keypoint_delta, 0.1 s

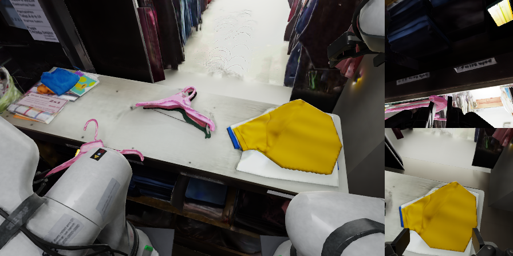R 353 311 438, 7 87 49, 100 -3 -8, 90. L -540 694 379, 50 41 76, -77 -19 61, 20. Camera 1259, -3 77 64, 100 4 0

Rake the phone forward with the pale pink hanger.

L527467586538519463505510482
